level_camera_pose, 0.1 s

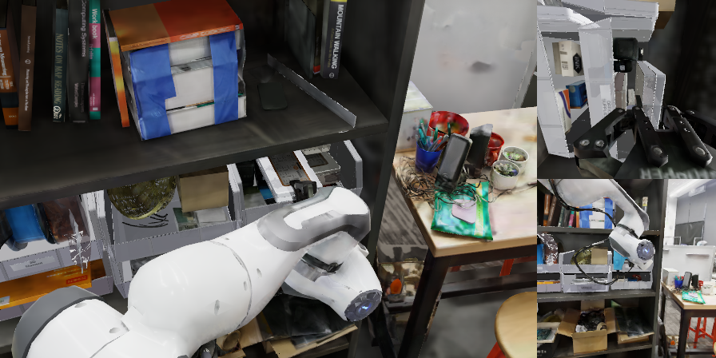R 53 776 821, -27 17 95, -1 -99 17, 25. Camera 1013, 0 67 74, 100 0 0
R513694455473517595499401517025

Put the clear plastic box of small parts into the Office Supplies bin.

R514694465476518595495402517000
